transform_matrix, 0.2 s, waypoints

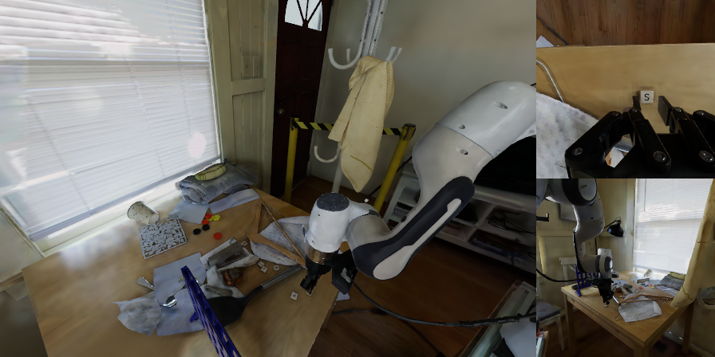R 412 388 37, 1 0 -100, -37 93 0, 30. Camera 171 703 659, 73 -44 -52, -50 -87 3
matrix: -0.929 -0.370 0.009 0.412 -0.370 0.929 0.000 0.388 -0.008 -0.004 -1.000 0.037; gripper: 0.030

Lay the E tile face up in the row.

matrix: -0.931 -0.366 -0.004 0.449 -0.366 0.931 -0.002 0.412 0.004 0.000 -1.000 0.064; gripper: 0.029
